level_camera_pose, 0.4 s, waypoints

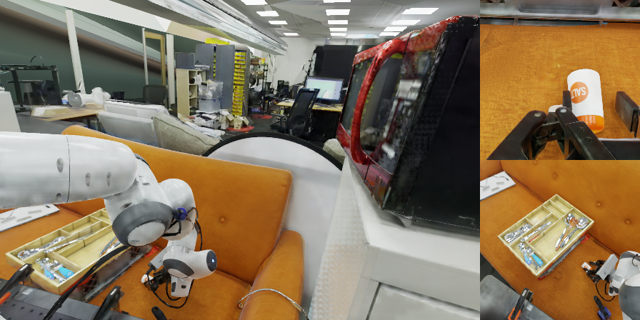R -317 827 738, -75 60 27, 37 5 93, 48. Camera 838, 2 35 94, 100 -6 0
R421707434425560527537505593048

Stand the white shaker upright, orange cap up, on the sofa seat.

R421707434425560527537505593008
